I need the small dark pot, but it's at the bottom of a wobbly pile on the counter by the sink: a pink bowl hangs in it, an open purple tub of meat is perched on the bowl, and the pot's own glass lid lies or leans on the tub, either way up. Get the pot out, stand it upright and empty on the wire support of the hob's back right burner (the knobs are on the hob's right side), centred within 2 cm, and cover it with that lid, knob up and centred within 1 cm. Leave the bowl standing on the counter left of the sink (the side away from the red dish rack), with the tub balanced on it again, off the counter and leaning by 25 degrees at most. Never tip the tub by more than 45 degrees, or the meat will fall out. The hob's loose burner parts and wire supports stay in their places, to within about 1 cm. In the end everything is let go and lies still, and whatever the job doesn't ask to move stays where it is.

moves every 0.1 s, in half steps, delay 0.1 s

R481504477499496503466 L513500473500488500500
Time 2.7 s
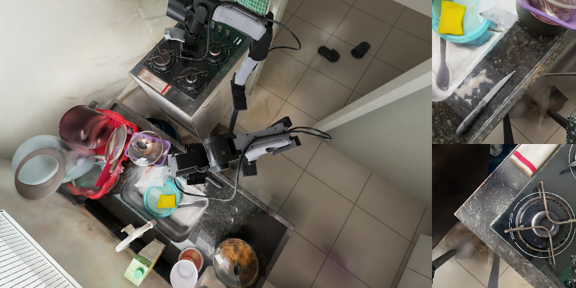C577 R459655386456590495491501600094 L469657265455589496490499599094

R464508454499490506466 L530500446500476500500
R432516415496482509483 L556498398500454500500
R415524388496478509500 L576496369498438501500
R410528370495478510500 L596492361499430503500
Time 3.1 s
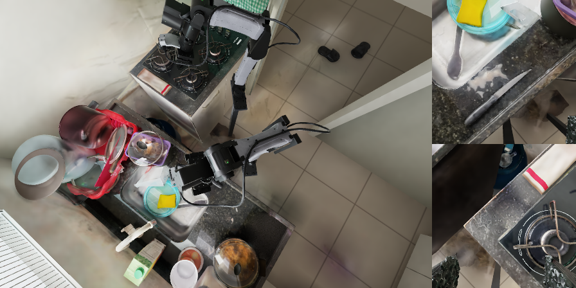C577 R451656376451587490481501598060 L475658253458590489472499596094

R414530365495478510500 L606492364499430503500
R424528361495480510500 L623492380498430501500
R429526358495480510500 L635492395498430501500
R435522352496478512500 L626492415497438502500
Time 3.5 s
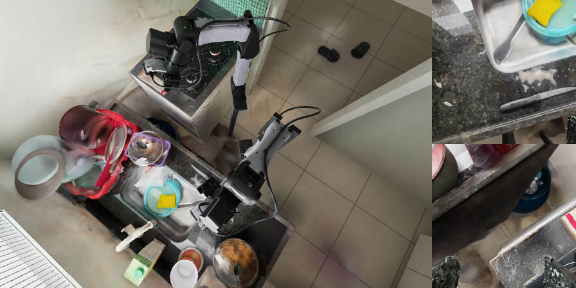C577 R436662351448583479465502594060 L494658229467590472434499575094

R437510348494478516500 L616492429497446502500
R444498344493478519500 L588492449497460502500
R450496342491478520500 L567492460497468502500
R460496355492480517500 L534492476497484502500
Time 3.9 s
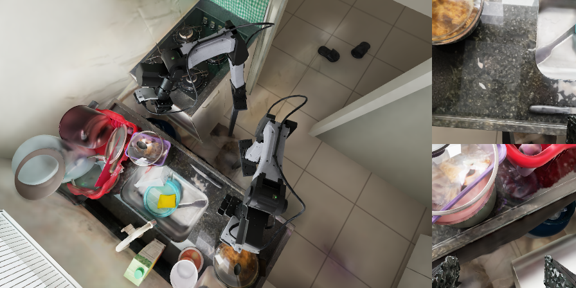C577 R426667325448579468450502587060 L513658217477590463414499550094

R467496369492484514500 L514492484497492502500
R473490401491488513500 L504490491
R477484422491492513500 L502488492
R484480456495496510500 L502488492
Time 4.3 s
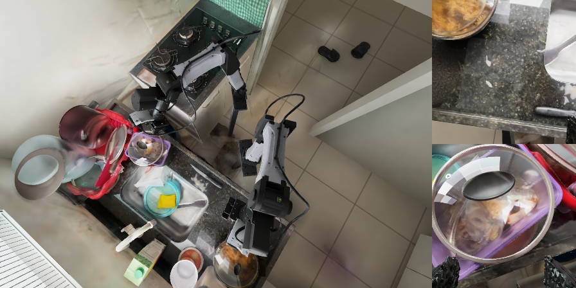C577 R422671304448575460441502581060 L516658216479590463411499546094

R490478473495498508500 L500488493
R490476485495500508500 L500488493
R490476488495502508500 L500488496
R493478488497502507500 L500490496
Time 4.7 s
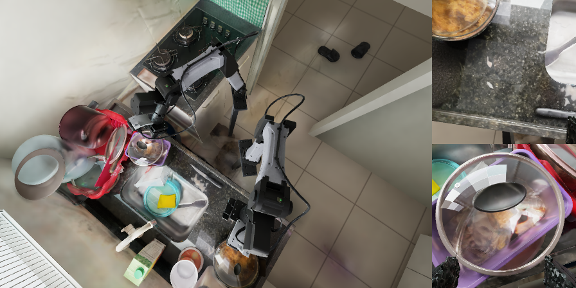C577 R421671301448575459440502580060 L516658215479590462411499546094

R493478488497502507500 L499492498
R494484490
R495492496
hold
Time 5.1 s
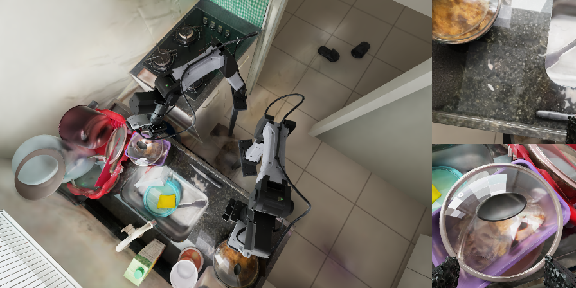C577 R420668300445573458440501580060 L516657215479589460411499546094

hold
hold
hold
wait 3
R496500519500504500500 L475504516499512503466
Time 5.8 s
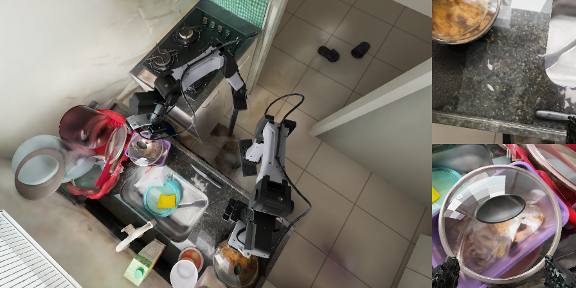C577 R420668300445572458440501580060 L516657215479589460411499546094

R490498540500508500500 L454508532498524504466
R482498576500516500500 L412516563498546508484
R476498612501524497500 L384524590499562510500
R475490636500528500500 L369528604499574513500
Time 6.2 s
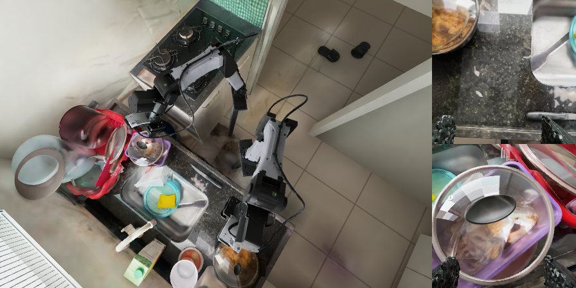C577 R417669304444573461443501582060 L507657219470587462418498558061

R479474639499528503500 L368532605500576512500
R483470634498528504500 L370536609500576512500
R484476631499528503500 L370536609501576509500
R488486619500524500500 L374538611501576509500
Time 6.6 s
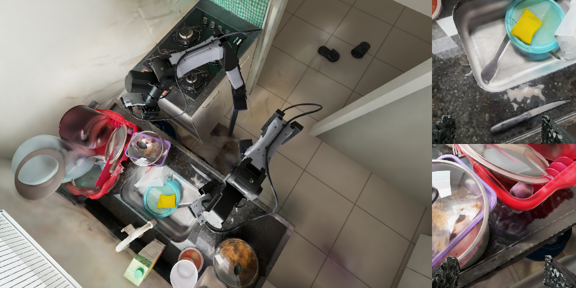C577 R411668325438572470457501590060 L483659234449583476449494586061

R492488607500522500500 L374538608498576508500
R499490584500516500500 L374548608500576504500
R507490567500512500500 L375550610499578503500
R513490544500506500500 L378548610499578506500
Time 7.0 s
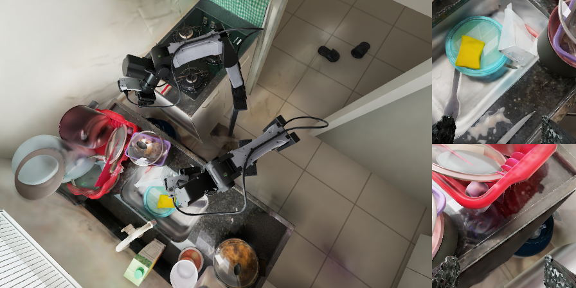C577 R406667340435572478468501595060 L459662250437577497488494599061

R517492527 L377540609496580509500
R519492519 L377526609496580512500
R520492516 L374516608494582516500
R520492516 L386512601494576516500
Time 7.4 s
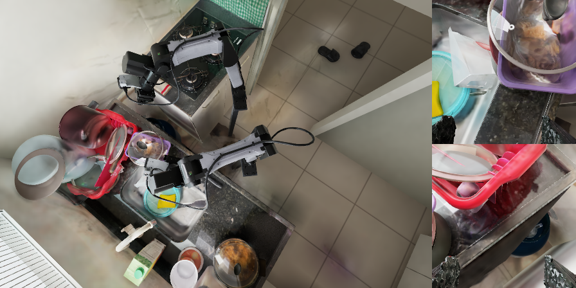C577 R406667342434572479470501595060 L437670266438576522527494596061

R520492516 L400510592494570516500
R516492514 L427506575495556515500
R510496508 L447504562496546512500
R505502504 L475502542498532508500
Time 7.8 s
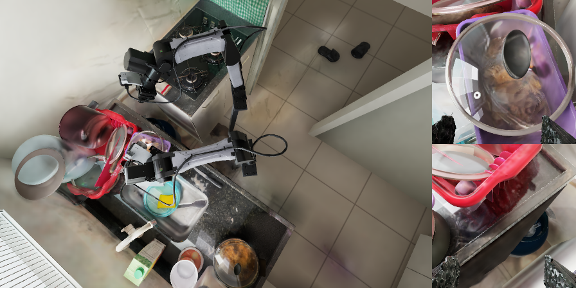C577 R408665344433572479471501596060 L420672278443572539556499583061

R502506499 L489500528499522506500
R500506500 L501502521499514503500
R499504498 L502502518500510500500
R499504498 L502504518500508500500
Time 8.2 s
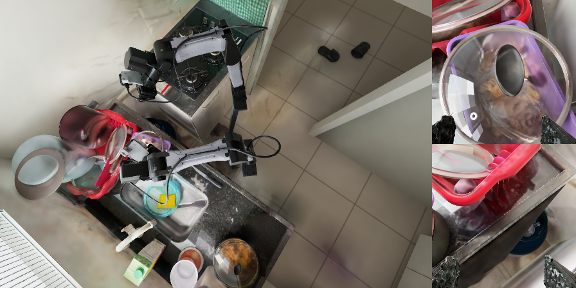C577 R408665345433572479471500596060 L417672280444571543562501578061

R499504498 L501504516500508500500
L501504513
L501506509
R500504500 L500504504
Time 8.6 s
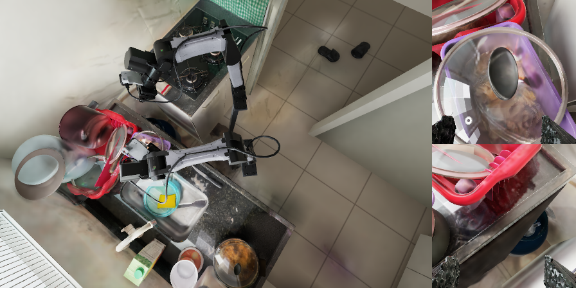C577 R408665345434572479471501596060 L418672282445571545565502576061

hold
R500504500
hold
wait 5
L489514509502494499500
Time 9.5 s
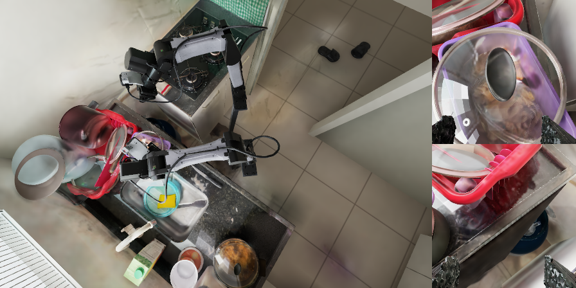C577 R408665345434572479471501596060 L418672282446571545565502576061

L480528520502490499500
L465556534504484495500
L462582541504478488500
L467580530505480485500
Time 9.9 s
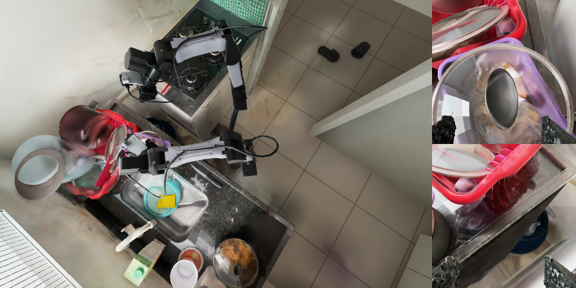C577 R408665345434572479471501596060 L412674287441567545565505576061

L476576518503482482500
L482558502501484487500
L486544497501486490500
L495532496499490491500
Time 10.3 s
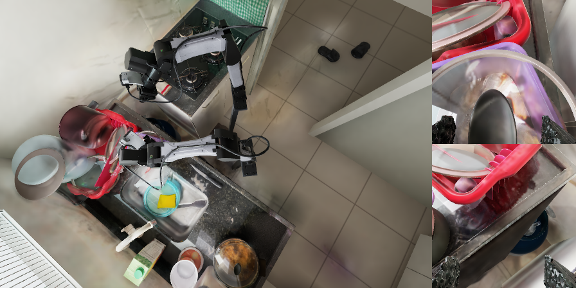C577 R408665345434572479471501596060 L407682292442569543561502579061

L500526496500492493500
L500520493498492494500
L502518492500492496500
L502518492500494496500
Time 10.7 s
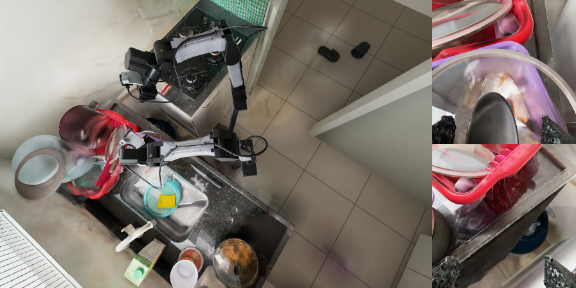C577 R408665345434572479471501596060 L406684293442569543560501580061

L503518493498494494500
L503516493498494494500
L504512495500496496500
L503512498
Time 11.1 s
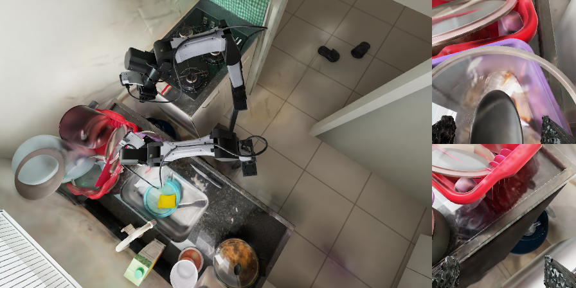C577 R408665345434572479471501596060 L406685292442570541559501581061

L502506499
hold
hold
L500500500500500500460
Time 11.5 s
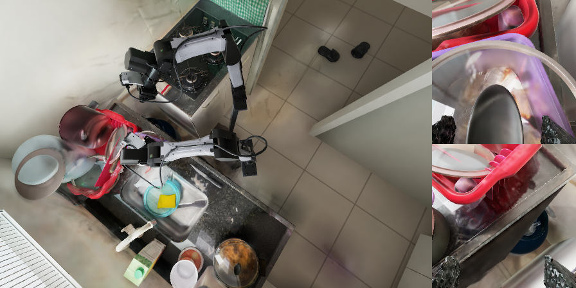C577 R408665345434572479471501596060 L407686292443571541558500582061

L500500500500500500460
L500500500500500500460
L500500500500500500470
L500500500500500500470
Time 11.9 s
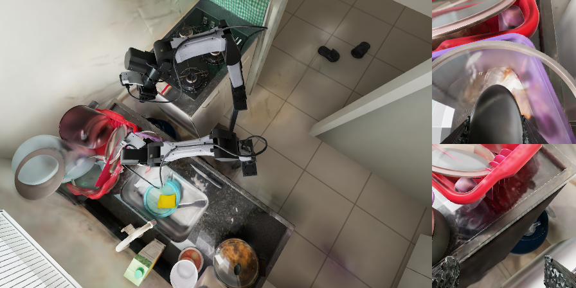C577 R408665345434572479471501596060 L407686292442571541558500582031

L500500500500500500470
L500482500
L500462500
L499432498501484502490
L492406498502468506490
L489408498501442509490
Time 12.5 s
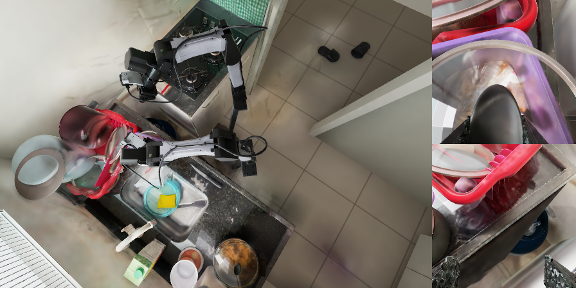C577 R408665345434572479471501596060 L408685292445574539555497583031

L490412495500424514490
L494416487499410517490
L503422479501402516490
L502428470501398516490
